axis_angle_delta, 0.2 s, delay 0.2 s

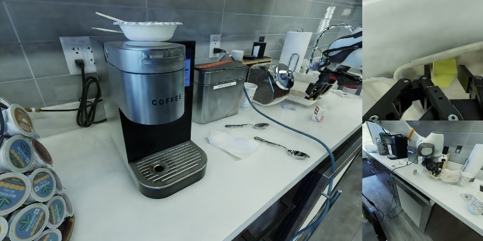R 694 -427 26, 30 0 -95, 24 97 8, 44. Camera 347 617 367, 73 -48 -49, -55 -84 1

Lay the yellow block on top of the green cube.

position: 0.5 -0.3 -0.2; rotation: -0.54 -0.77 0.34 0.9; gripper: 4.4
